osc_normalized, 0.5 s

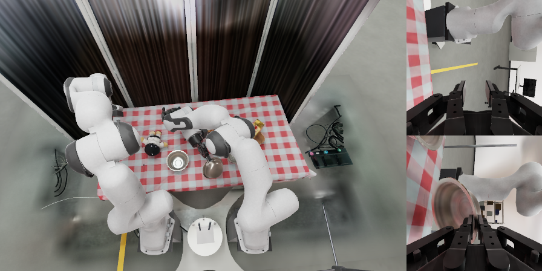R 309 -29 123, -83 -56 -10, -8 -6 100, 7. L 307 455 308, -86 -12 -50, -49 -4 87, 30. Camera -151 5 1264, 47 0 -88, -1 -100 0

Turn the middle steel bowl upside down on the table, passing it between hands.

[0.032, 0.024, -0.059, 0.075, -0.114, -0.002, 0.48, 0.000, 0.000, 0.000, 0.000, 0.000, 0.000, 0.29]
